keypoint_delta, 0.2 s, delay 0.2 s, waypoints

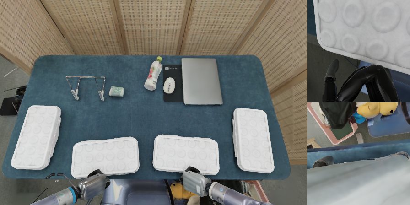R 202 813 -38, 34 94 10, -92 31 23, 93, tips 3 71 140, 1 153 148, -17 76 98, -26 86 79, -42 85 69. L -256 813 -53, -30 95 -8, 92 31 23, 92, tips 19 72 139, 31 154 148, 33 79 88, 40 87 67, 56 85 58. Camera 858, 1 93 36, 100 -1 0

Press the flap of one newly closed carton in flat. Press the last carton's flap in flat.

R501494496505497503495501503t500500500i500500500 L499493497504502504493497501t500500500i500499500
